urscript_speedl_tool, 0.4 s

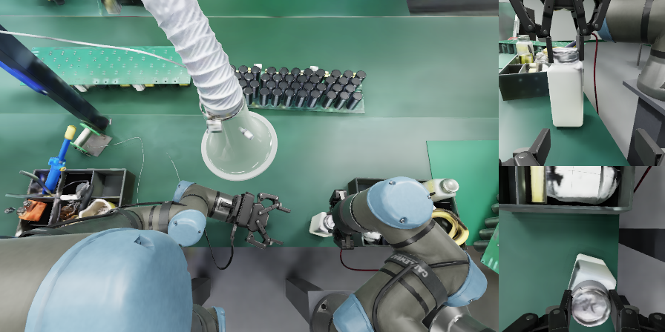R 222 665 69, 1 100 -1, 1 -1 -100, 42. L 109 728 63, 93 24 -27, -28 0 -96, 88. Camera 790, 0 95 32, 100 0 0

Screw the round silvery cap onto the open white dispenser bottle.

speedl(in_tool([0.016, 0.004, -0.001, 0.00, 0.00, 0.00]), a=5) # right
rq_move(250) # right
speedl(in_tool([0.000, 0.000, 0.000, 0.00, 0.00, 0.00]), a=5) # left
rq_move(1) # left
